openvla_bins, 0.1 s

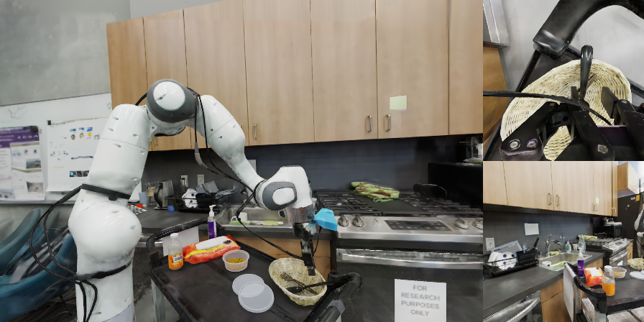R 231 353 647, 20 98 -1, -34 6 -94, 36. Camera 495, -5 -100 -4

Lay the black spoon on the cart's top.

130 136 129 128 128 128 105
